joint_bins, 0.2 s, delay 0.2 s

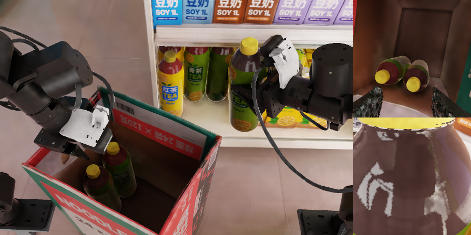R joints 66 56 62 -26 17 -1, 179 -138 469, 64 70 -34, 76 -64 11, 69. L joints -77 75 92 -86 4 32, 49 168 402, 1 -36 -93, -94 32 -13, 47. Camera -267 -15 925, 60 2 -80, 4 -100 0

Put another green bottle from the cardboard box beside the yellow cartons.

129 126 109 144 135 131 75 125 132 125 127 123 128 125
